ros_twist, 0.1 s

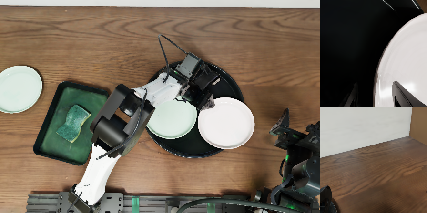R 226 -338 224, 93 -34 -16, -35 -93 -5, 96. L 342 -124 25, -9 -67 -73, -68 -50 54, 35. Camera 25 31 899, 32 1 -95, 2 -100 -1

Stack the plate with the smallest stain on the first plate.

right_twist: {linear: {x: 0.000, y: 0.000, z: 0.000}, angular: {x: 0.00, y: 0.00, z: 0.00}}
right_gripper: {position: 0.096}
left_twist: {linear: {x: 0.000, y: 0.002, z: -0.006}, angular: {x: 0.00, y: 0.00, z: -0.05}}
left_gripper: {position: 0.000}
